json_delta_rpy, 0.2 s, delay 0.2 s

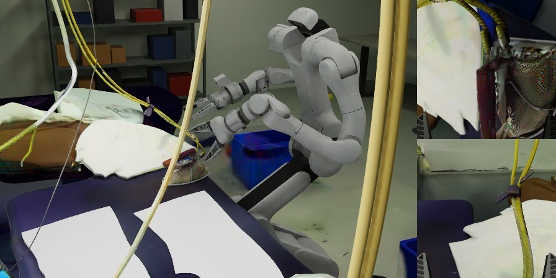R 362 -270 218, 94 -2 -34, -2 -100 1, 118. L 398 -66 146, 53 -58 -62, -28 57 -77, 119. Camera 977 1618 826, -33 -88 -34, -94 35 0

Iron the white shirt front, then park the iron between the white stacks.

{"left": {"position": {"x": 7.2, "y": -8.0, "z": -9.5}, "rotation": {"roll": -0.1, "pitch": 0.2, "yaw": 0.0}, "grip": 0.50}}
